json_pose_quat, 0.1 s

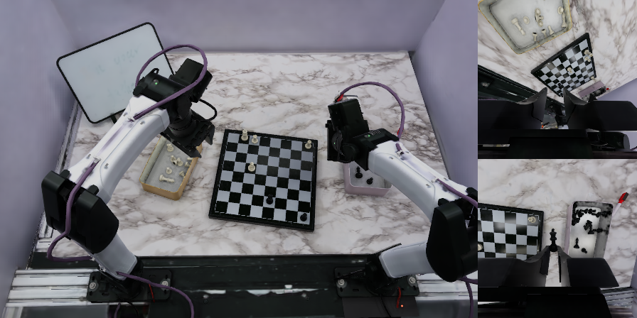R 320 -231 103, 61 -9 -79, -4 -100 8, 19. L 283 123 200, 25 -4 -97, 76 -62 22, 38. Camera -169 45 953, 48 -1 -88, -2 -100 1
{"right": {"position": [0.320, -0.231, 0.103], "rotation": [0.046, 0.946, -0.006, 0.320], "gripper": 0.019}, "left": {"position": [0.283, 0.123, 0.200], "rotation": [0.074, 0.893, 0.431, 0.102], "gripper": 0.038}}

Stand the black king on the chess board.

{"right": {"position": [0.314, -0.192, 0.115], "rotation": [0.019, 0.920, 0.041, 0.390], "gripper": 0.000}, "left": {"position": [0.276, 0.088, 0.202], "rotation": [0.110, 0.925, 0.359, 0.051], "gripper": 0.039}}
